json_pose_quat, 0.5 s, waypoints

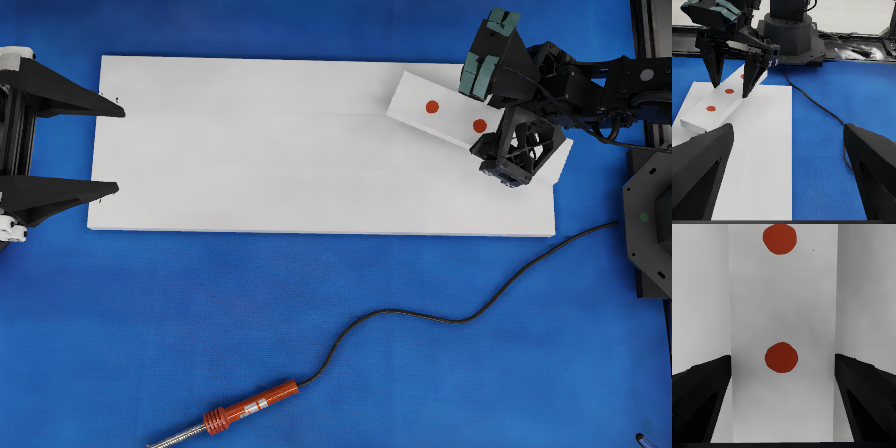R 105 -188 69, 18 36 -92, 92 -38 3, 54. L -1 180 280, 1 -100 -7, -100 -1 5, 58. Camera -164 6 786, 20 -3 -98, 2 -100 3
{"right": {"position": [0.105, -0.188, 0.069], "rotation": [0.101, -0.812, -0.546, -0.180], "gripper": 0.054}, "left": {"position": [-0.001, 0.180, 0.280], "rotation": [0.493, 0.532, -0.500, 0.473], "gripper": 0.058}}

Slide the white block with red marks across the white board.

{"right": {"position": [0.092, -0.137, 0.114], "rotation": [0.037, -0.746, -0.612, -0.259], "gripper": 0.013}, "left": {"position": [0.028, 0.163, 0.239], "rotation": [0.528, 0.578, -0.464, 0.415], "gripper": 0.046}}
